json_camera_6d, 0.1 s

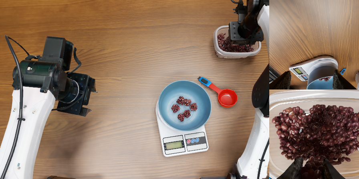R 353 -166 921, 3 23 97, 100 1 -4, 19. L -126 29 735, 30 22 93, 21 -96 17, 48. Camera 912, -1 -33 -95
{"right": {"position": [0.353, -0.166, 0.921], "rotation": [0.015, -0.974, 0.226, 0.999, 0.007, -0.036], "gripper": 0.019}, "left": {"position": [-0.126, 0.029, 0.735], "rotation": [-0.931, -0.143, 0.335, 0.208, -0.964, 0.166], "gripper": 0.048}}

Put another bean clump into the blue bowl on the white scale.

{"right": {"position": [0.343, -0.176, 0.902], "rotation": [0.010, -0.985, 0.173, 1.000, 0.010, 0.000], "gripper": 0.006}, "left": {"position": [-0.126, 0.029, 0.735], "rotation": [-0.931, -0.144, 0.334, 0.208, -0.964, 0.165], "gripper": 0.048}}
